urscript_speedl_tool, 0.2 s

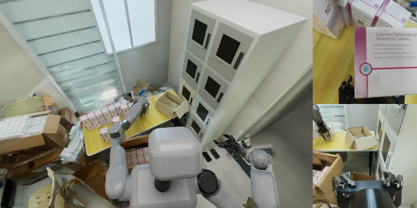R 432 948 453, -37 60 71, 88 0 47, 88. L -160 1188 816, -9 97 21, 64 -10 76, 41. Camera 1212, -1 77 63, 100 2 0

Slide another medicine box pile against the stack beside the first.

speedl(in_tool([0.000, 0.000, 0.000, 0.00, 0.00, 0.00]), a=5) # right
rq_move(0) # right
speedl(in_tool([0.038, -0.003, 0.006, -0.04, -0.02, 0.15]), a=5) # left
rq_move(140) # left
